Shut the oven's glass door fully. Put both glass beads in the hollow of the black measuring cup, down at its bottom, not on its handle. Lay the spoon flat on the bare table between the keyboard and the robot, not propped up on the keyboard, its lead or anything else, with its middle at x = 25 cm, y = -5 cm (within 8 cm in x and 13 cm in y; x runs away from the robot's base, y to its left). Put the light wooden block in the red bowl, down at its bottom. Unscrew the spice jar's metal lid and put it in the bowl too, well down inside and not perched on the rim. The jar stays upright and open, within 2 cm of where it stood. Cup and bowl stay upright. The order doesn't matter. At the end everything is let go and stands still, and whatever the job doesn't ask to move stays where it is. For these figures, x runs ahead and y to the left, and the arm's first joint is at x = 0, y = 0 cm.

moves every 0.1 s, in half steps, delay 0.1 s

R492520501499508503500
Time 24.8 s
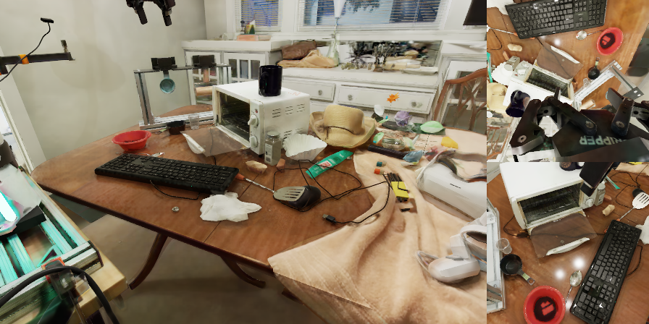C527 R434499467506596528411492546088e364415350

R484542504498518505500
R470580507495534510490
R459612511492546514490
R449640513491558516484
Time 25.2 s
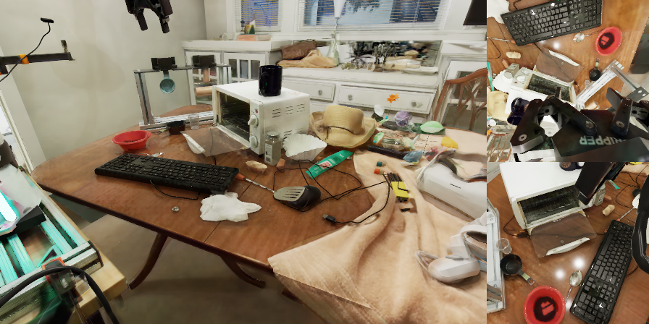C527 R430507467505597525418490557078e365415353

R445656514489566517492
R443664513489570517485
R443666513489572517492
R445666514488574515486
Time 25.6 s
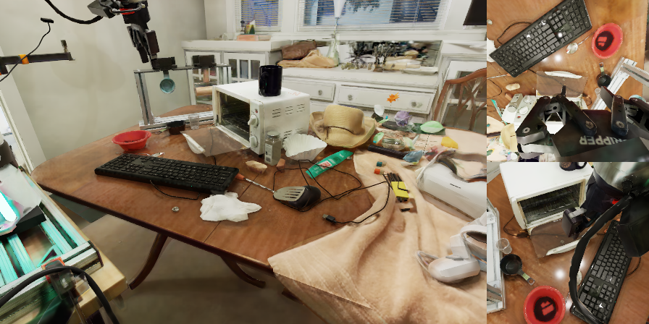C527 R421531469503598517443488581061e369415364

R447666513488574513492
R448666515487574511486
R447668518486574509492
R447670518486574509481
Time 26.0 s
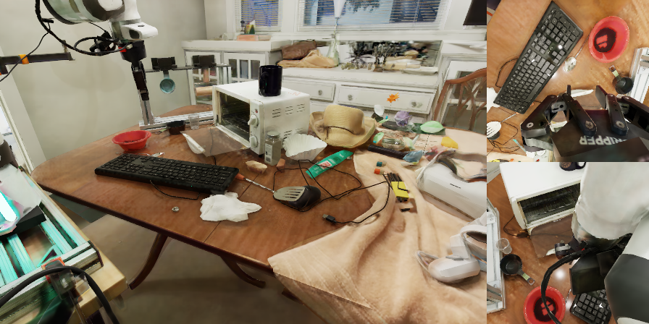C527 R412555470503600509478492597045e378417379

R446672522486572509487
R452668526488564509490
R457666529489554506500
R474648527493538503500
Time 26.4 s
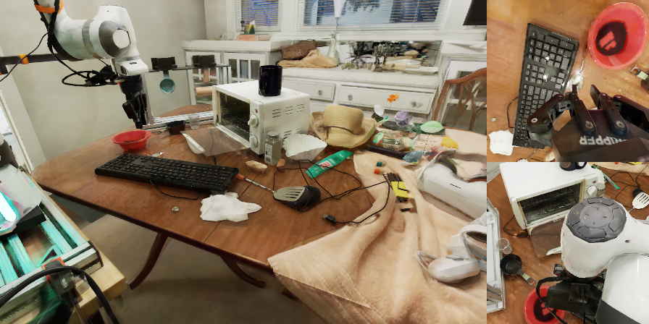C527 R404579470500600502511498599032e389425397

R487628522496526501500
R499584520497514499500
R506544515499508498500
R507514514
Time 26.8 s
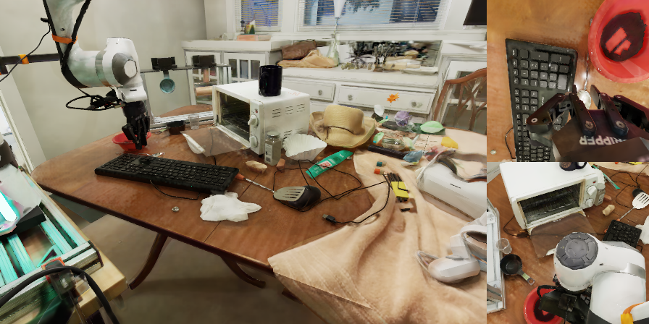C527 R401596471498600499522501598032e394434410

R507498512
R503494509
R502496506
R501496504
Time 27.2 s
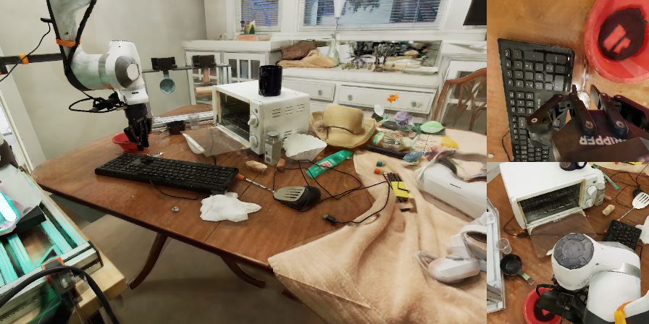C527 R402596473499600499522501597032e394436411

hold
hold
hold
hold
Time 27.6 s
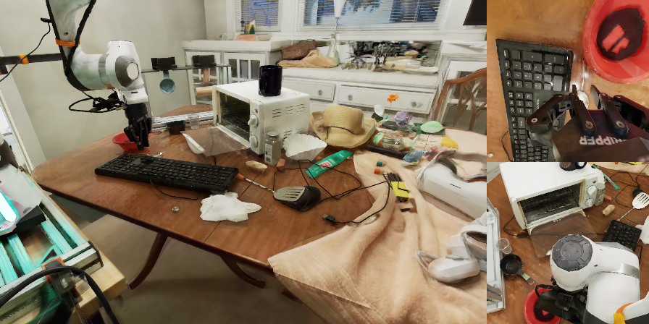C527 R402596473500600499523501597032e394436411

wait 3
R498502501502498506494
R500508504502498512494
R498514507504498518494
R496520508505496524500
R497526510505496526500
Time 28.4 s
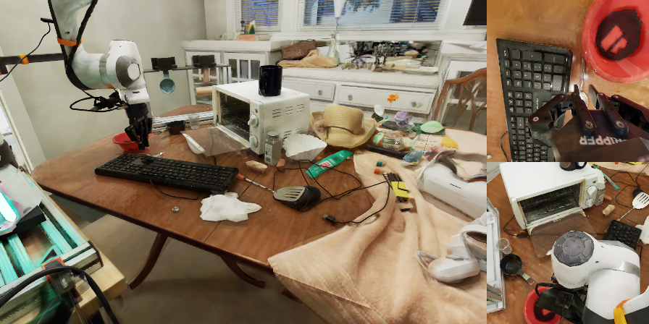C527 R402596473497600500522500598026e396436411

R494530513506496528500
R491532516505498526500
R489530517505498524500
R488526515504498518500
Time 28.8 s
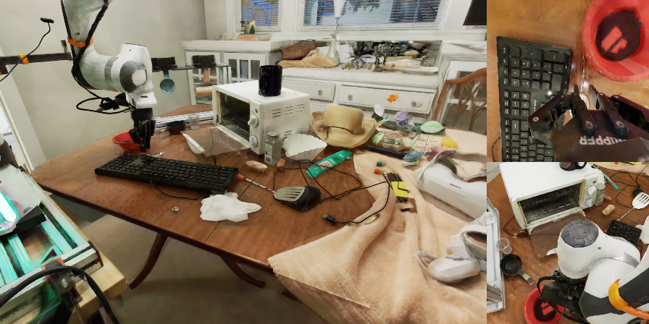C527 R403598474486599503521500598026e405439409

R488522513503498514500
R487520511502498510500
R488516513503500507500
R490516512503500507500
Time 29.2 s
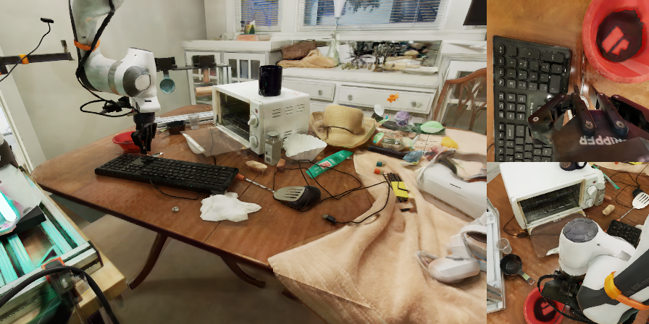C527 R402601474483599503520501598026e408441409

R500500500500500500500
R500500500
hold
hold
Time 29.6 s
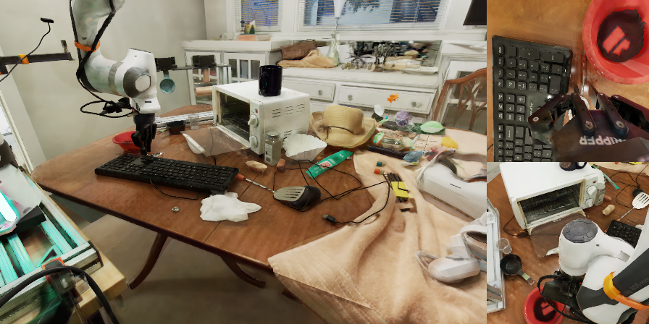C527 R402601474484599502520501598026e408442410

R499498503500500500474
R501498502500500500474
R501498502501500502478
R501498502501500502488
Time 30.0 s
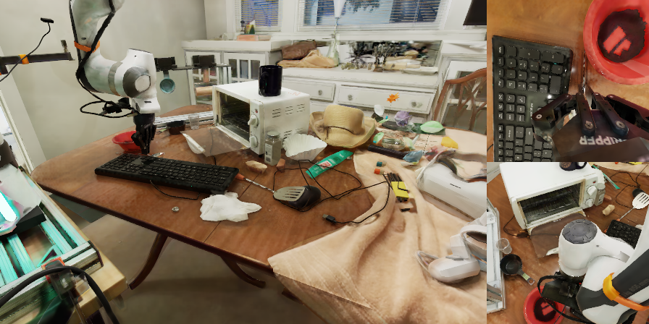C527 R402601474484599502520501598002e408442410

hold
hold
hold
hold
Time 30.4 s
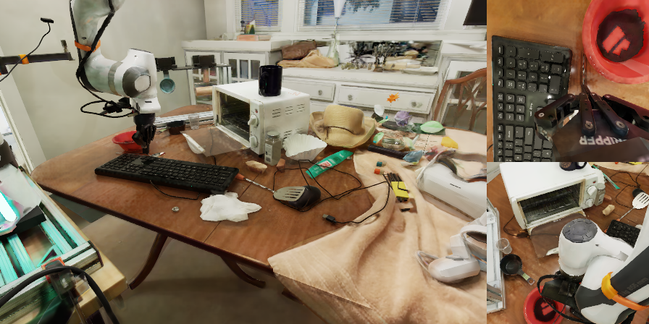C527 R403601474483599503520501598002e408442410

hold
hold
hold
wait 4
R498498501500500500524
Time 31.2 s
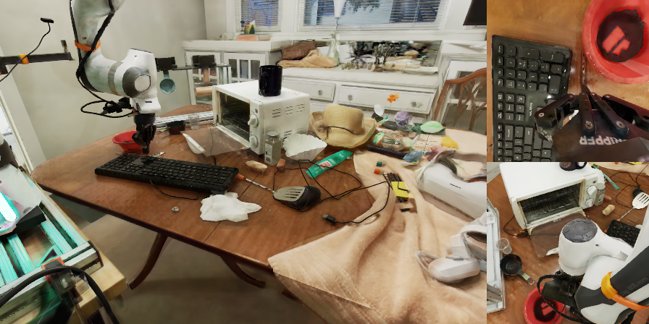C527 R402601474483599503520501598002e408442410

R500498500500500500524
R499498498500500500521
R499500498500500500512
hold
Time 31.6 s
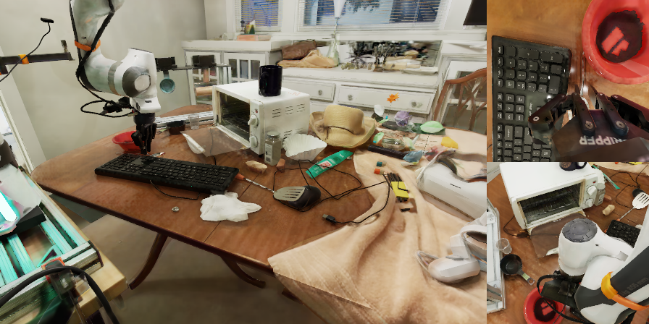C527 R402601474483599503520501598026e408442410

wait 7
R497504499
R496506500
R494508502
R491510505501502502500
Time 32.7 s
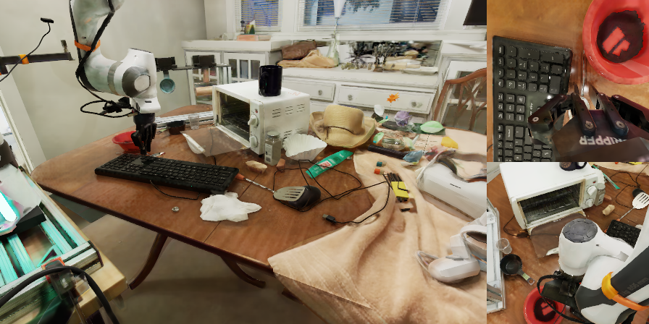C527 R402601474483599502520501598026e408442410

R491512505
R490516508
R492518507
R492520507
R495522508
R495522510
R498522511
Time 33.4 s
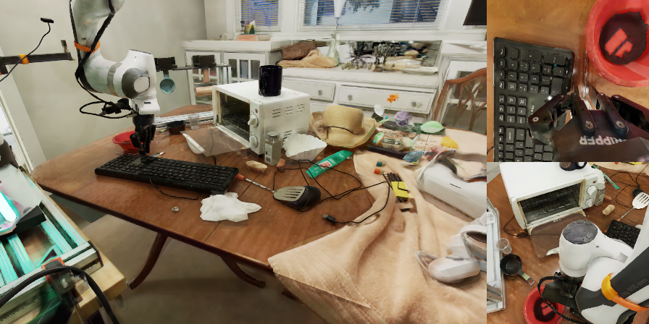C527 R401602473482598502520501598026e408442410

R497524510
R497526510
R499528509
R499530509
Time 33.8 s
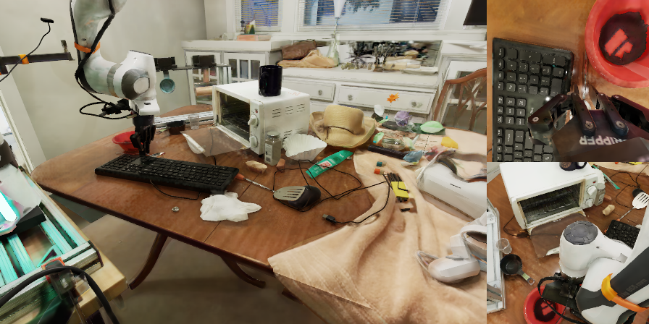C527 R401602473482598503520501598026e408443411

R499530509
R499532509
R499532509
R499532509
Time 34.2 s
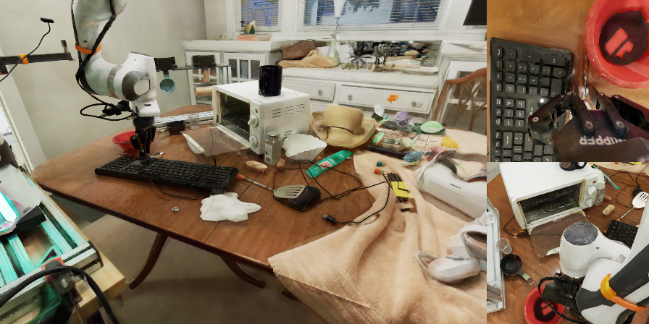C527 R401603474482598503520501598026e409444411

R500532506
R500534506
R500534504
R500500500
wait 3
R500500500500500500474
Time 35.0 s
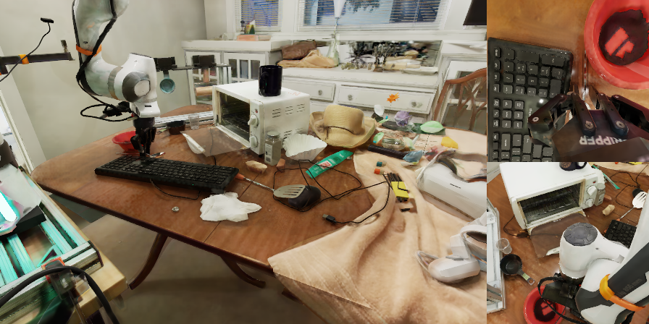C527 R401604474482598503520501598026e409444411

R500500500500500500473
R500500500500500500477
R500502500500500500487
hold
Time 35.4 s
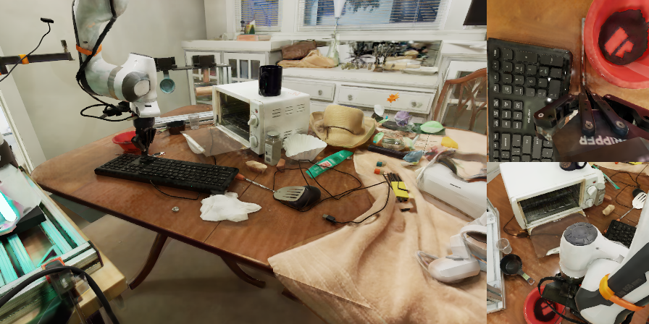C527 R401604474482598503521501598004e409444411

hold
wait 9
R519498495
R538496488
R561490481
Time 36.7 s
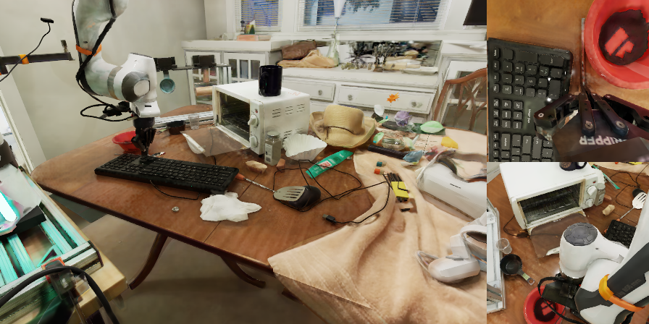C527 R402604474482598503521501598004e409444411

R575482477
R582464474
R580446474
R566406476
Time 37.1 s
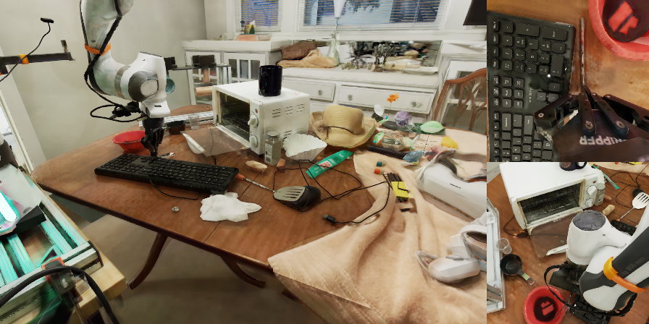C527 R414602470483598504521500598004e412441406

R550374475
R527386430499504503496
R509410379498510501496
R494448336497514499496
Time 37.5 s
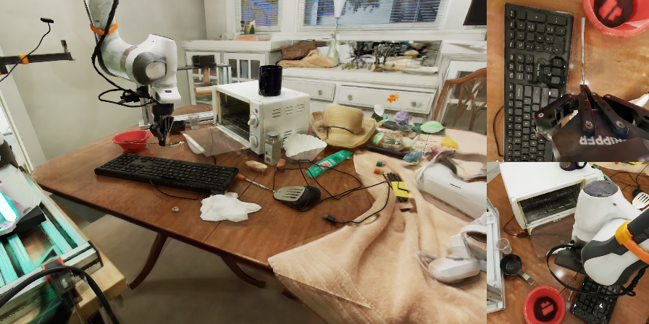C527 R422588465481598505524499597004e410433396

R486472313497516497496
R488482312499516496496
R489484316500516496496
R493488319500516494496
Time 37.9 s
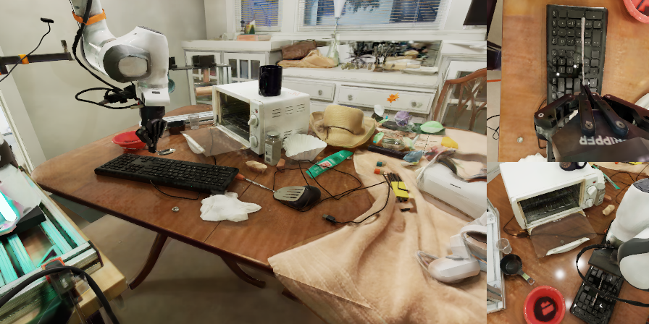C527 R420587438480598506533501594004e404425385

R496492322500516494496
R493524345499514492496
R489552367499512492496
R485574418500506496496
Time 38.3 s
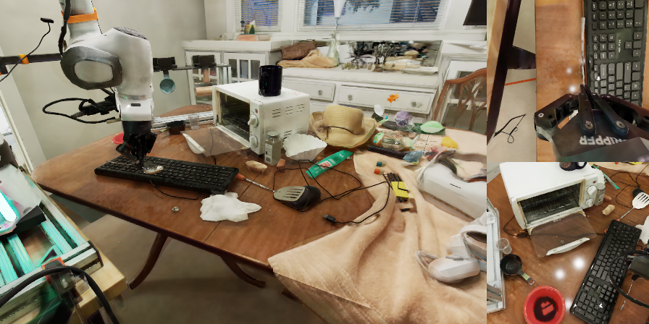C527 R419589413484598507542501591004e403423378

R478586463
R483576500
R485564518
R495546527
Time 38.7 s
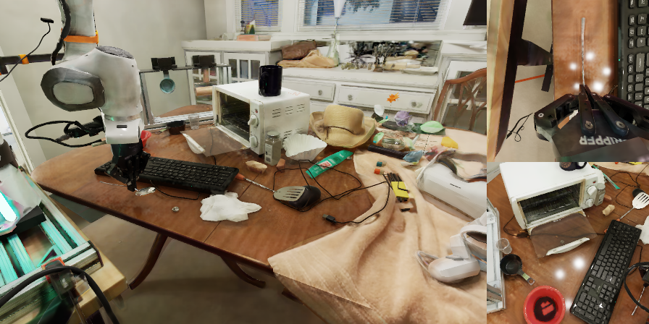C527 R416598404485599506544502590004e414429379

R502534529
R506524528
R505518526
R505514524
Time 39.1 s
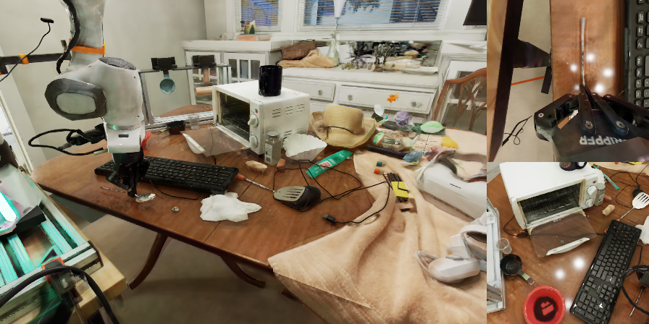C527 R416602405484599506544502590004e420433381

R504510522
R504508522504498500522
R504506522504498500522
R504506522504498500520
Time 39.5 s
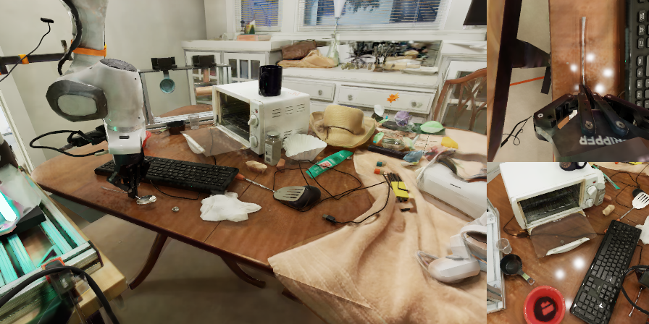C527 R416602406484599506543501590016e421434381

R501506519503500501510
R499506513
R498504507
R498502505
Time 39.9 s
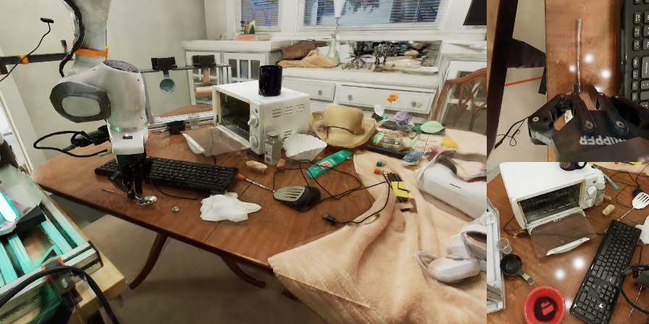C527 R417603408483598508543500591026e422435381

R498498501
hold
hold
hold
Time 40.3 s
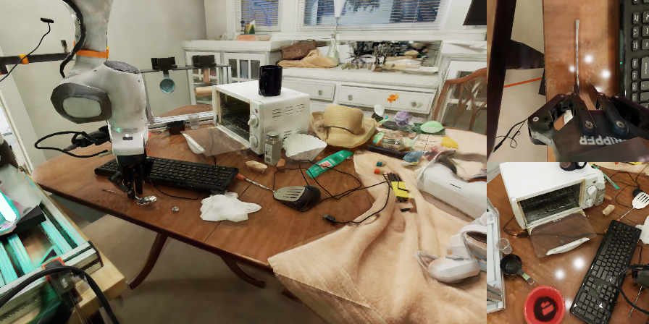C527 R417604408483598508543500590026e422435382

hold
hold
hold
hold
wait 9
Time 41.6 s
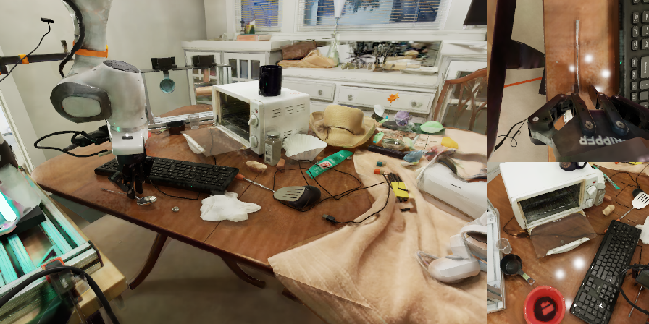C527 R417603408484598507543500590026e422435382

hold
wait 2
R504478500
R507456497
R522418490501486497500
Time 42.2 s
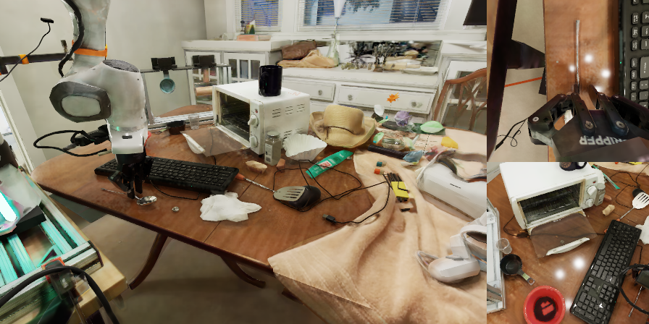C527 R416602408483598508543500590026e418432380

R537388478502474495500
R550402462505452490500
R560428444503434484500
R560460437503424484500
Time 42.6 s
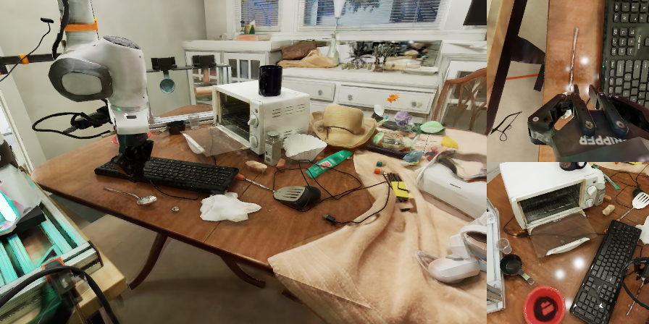C527 R422589408485599508526496596026e405423374

R553480448503418486500
R552488462504416488510
R554492467505416490510
R557494468505416490507
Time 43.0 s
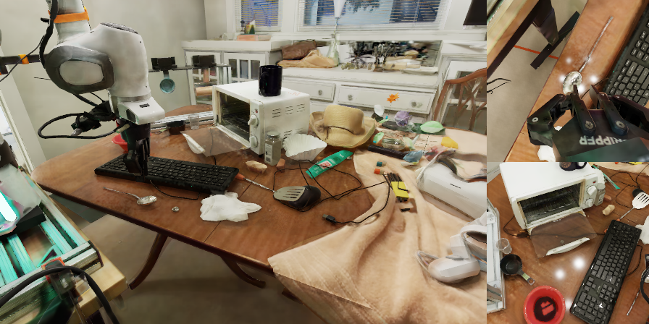C527 R428586401491599504485495599036e398419371

R562494471505416492500
R564494472505416492500
R569494472505414490500
R569494472503414490500
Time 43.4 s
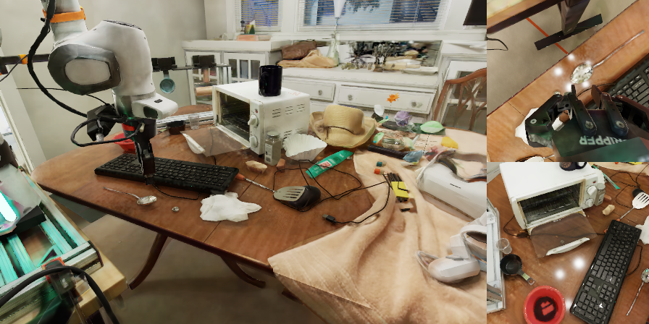C527 R435585397494600502445495584036e398419369

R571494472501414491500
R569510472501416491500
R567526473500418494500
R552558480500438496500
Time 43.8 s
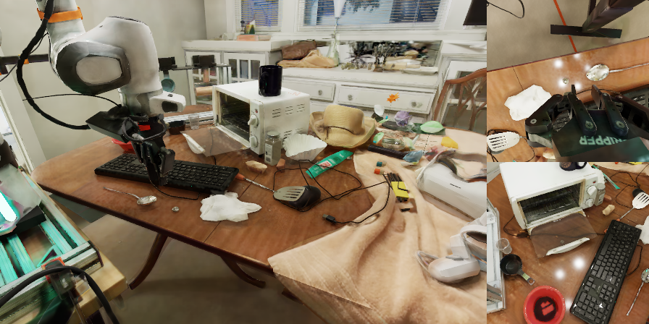C527 R443584392500600499416500554036e402420367

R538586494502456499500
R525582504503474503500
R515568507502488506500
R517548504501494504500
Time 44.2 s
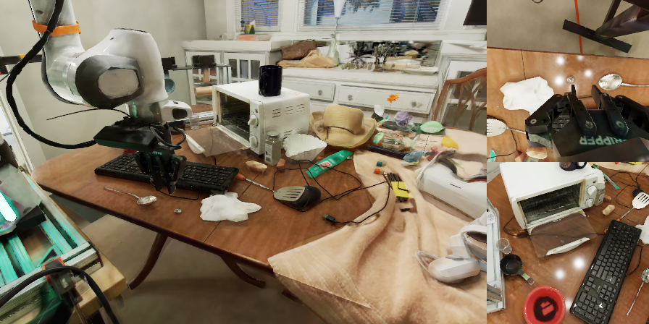C527 R445591391500600499407501538036e409424369

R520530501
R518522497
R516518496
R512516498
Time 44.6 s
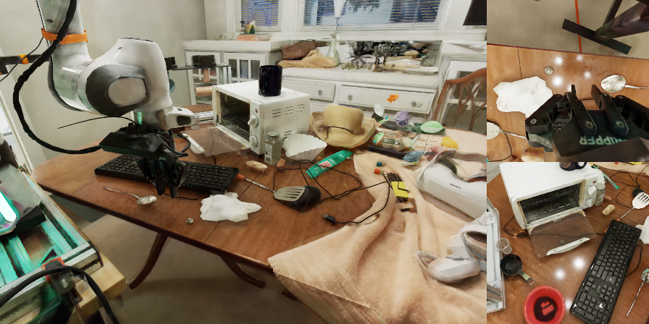C527 R447593391500600499407501537036e414427371

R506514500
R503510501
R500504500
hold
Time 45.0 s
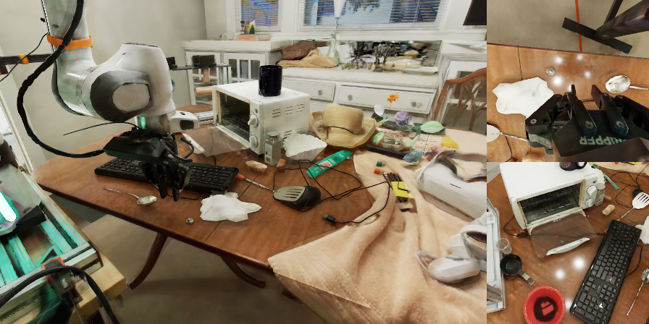C527 R448595391500600500407500537036e416428371

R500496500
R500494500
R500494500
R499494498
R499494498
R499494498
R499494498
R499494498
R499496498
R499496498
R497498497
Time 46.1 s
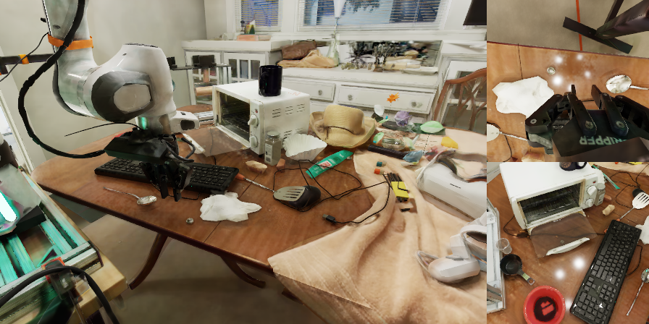C527 R448595391500600500407500536036e416428371

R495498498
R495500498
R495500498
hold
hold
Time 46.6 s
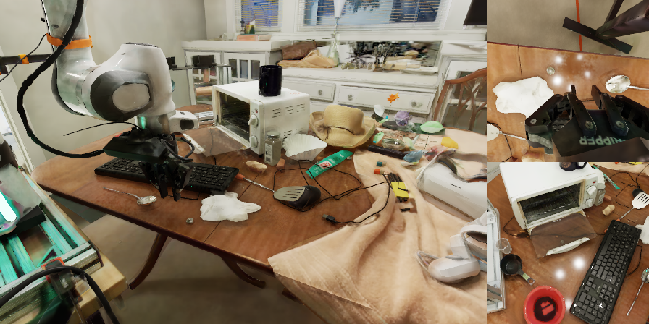C527 R447595391500600500407500536036e416428371

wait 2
R518500485500508500500
R535500468500516500500
R563502445500530500500
R586504427500538500500
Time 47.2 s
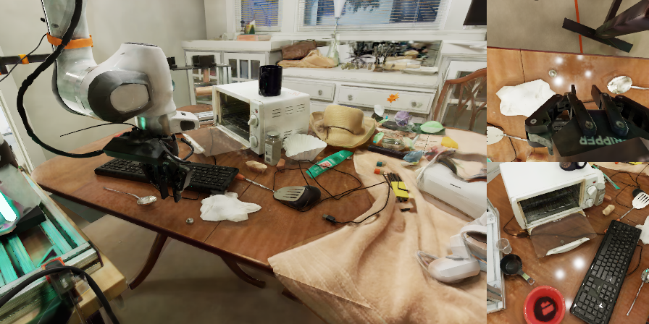C527 R450594387500600500410500543036e417428368

R579524437500534500500
R564546453501526502500
R536560482501514504500
R519568499501508504500
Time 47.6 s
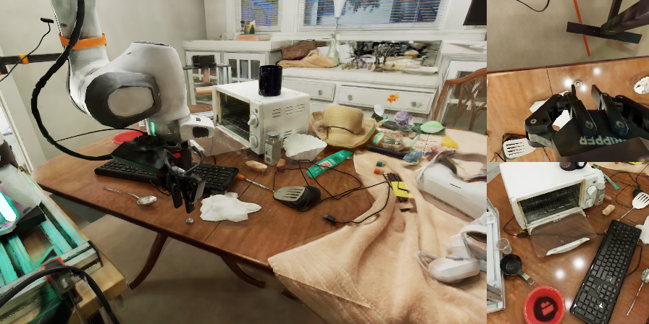C527 R460595377501600499417501555036e419430363

R512562508501504504500
R511554513
R511544513
R513536512
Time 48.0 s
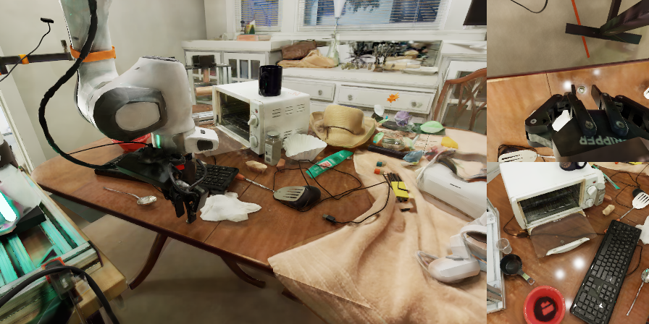C527 R460601377499600499417500555036e424433364

R512530510
R512526508
R510522509
R505522509
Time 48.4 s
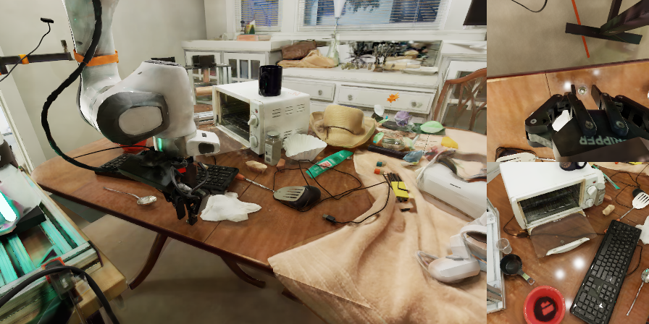C527 R460602377499600499417500555036e426435365

R505522509
R505520507
R505516507
R507514506
